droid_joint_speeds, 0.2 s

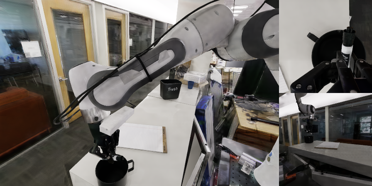R joints 15 41 20 -83 -6 108 27, 548 346 144, -28 -2 -96, -9 100 0, 17. Camera 275 600 565, 49 -77 -40, -84 -55 3

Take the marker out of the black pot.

[-0.03, 0.01, 0.04, 0.00, -0.02, -0.01, 0.01, 1.00]
